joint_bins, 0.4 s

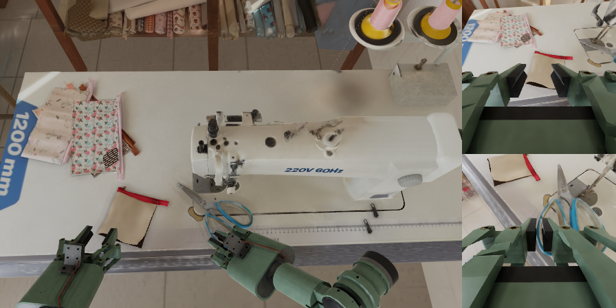R joints 160 -98 -82 -76 19 106 -18, 707 -19 46, 43 48 -76, 74 -67 0, 8. L joints 22 78 -53 -105 -24 108 -54, 727 220 91, 73 -13 -67, -16 -99 0, 38. Torso joints 321. Camera 586 -10 793, 40 -6 -92, -7 -100 4

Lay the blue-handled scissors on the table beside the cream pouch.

129 130 123 130 132 127 133 0 128 128 128 128 128 128 128 136 128
